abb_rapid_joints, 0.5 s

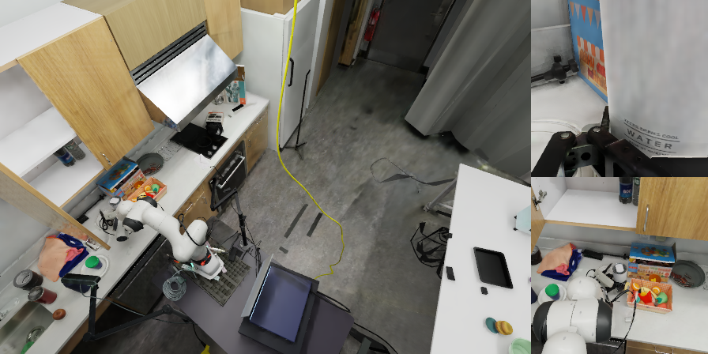R joints 13 58 3 -90 -126 123 -28, 793 79 85, 85 -46 -25, -47 -88 1, 81. Camera -697 215 1871, 35 -47 -81, -80 -60 0
MoveAbsJ [13.2,58.5,3.2,-89.8,-126.1,123.1,-28.0], vmax, fine, tool0;
g_MoveTo 81.0;

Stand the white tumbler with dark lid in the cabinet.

MoveAbsJ [14.0,58.0,3.3,-90.7,-125.5,122.5,-27.6], vmax, fine, tool0;
g_MoveTo 69.5;
